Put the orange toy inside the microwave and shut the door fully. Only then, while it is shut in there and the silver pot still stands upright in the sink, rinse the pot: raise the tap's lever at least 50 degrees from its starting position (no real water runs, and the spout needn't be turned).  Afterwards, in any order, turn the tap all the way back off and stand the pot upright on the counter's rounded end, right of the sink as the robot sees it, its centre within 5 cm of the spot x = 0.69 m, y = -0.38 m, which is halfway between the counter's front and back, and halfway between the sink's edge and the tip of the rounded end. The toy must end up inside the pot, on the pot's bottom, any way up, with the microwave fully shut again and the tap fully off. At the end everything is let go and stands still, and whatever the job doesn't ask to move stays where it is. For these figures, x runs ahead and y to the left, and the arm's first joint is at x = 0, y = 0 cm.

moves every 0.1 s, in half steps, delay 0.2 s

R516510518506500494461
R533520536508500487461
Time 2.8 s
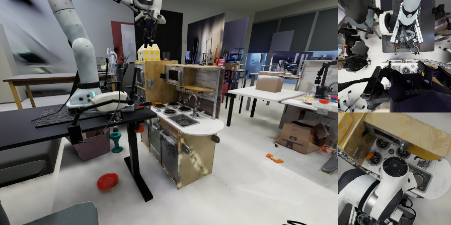C520 R464482529480596480449507586085e369402493

R560540571518500476463
R580556598523500469472
R595568620528502463481
R602574631529504460490
R604576635530504459500
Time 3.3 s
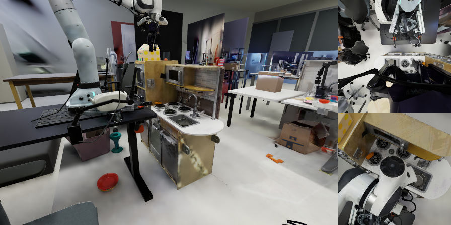C520 R474487538493599488448507585051e371402494

R607576635533504459500
R609576634535504458500
R611574633535504458500
R611574630533504459500
R611576630531502460500
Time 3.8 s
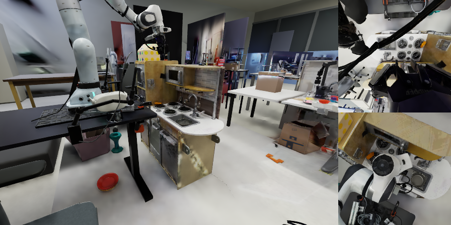C520 R494501562522597508450504586045e382403500

R606586612524502470500
R604596594516502480500
R595588572510502489500
R588578558506502494500
R572558544504502495500
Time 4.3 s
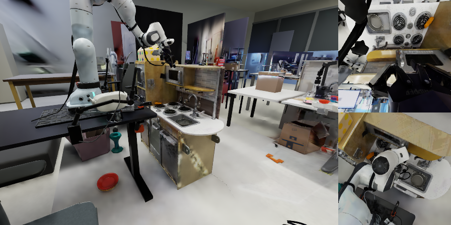C520 R511517582541588523450500587045e399408511

R560542533
R546524523
R534512516
R525502512
R520496509
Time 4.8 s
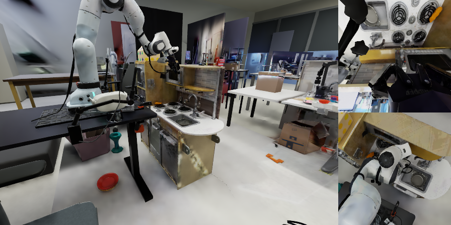C520 R520529588541588524451499587045e412416518

R517494508
R516492506
R516494506
R516494506
R513496506
